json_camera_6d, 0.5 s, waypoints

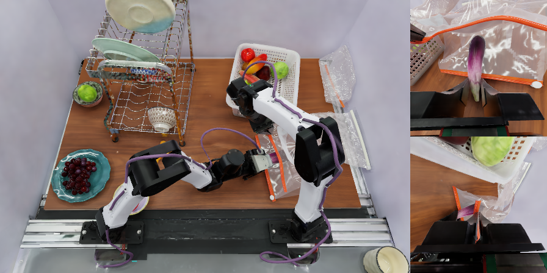R 225 -22 968, 47 18 87, 84 -39 -37, 2. L 199 96 1010, 86 -19 47, 33 92 -23, 26. Camera 954, 1 -49 -87
{"right": {"position": [0.225, -0.022, 0.968], "rotation": [-0.272, -0.902, 0.334, 0.841, -0.392, -0.374], "gripper": 0.002}, "left": {"position": [0.199, 0.096, 1.010], "rotation": [0.388, -0.353, -0.851, 0.328, 0.916, -0.230], "gripper": 0.026}}

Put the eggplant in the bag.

{"right": {"position": [0.241, -0.019, 0.976], "rotation": [-0.270, -0.904, 0.331, 0.846, -0.387, -0.368], "gripper": 0.000}, "left": {"position": [0.192, 0.100, 1.013], "rotation": [0.395, -0.358, -0.846, 0.320, 0.917, -0.238], "gripper": 0.000}}
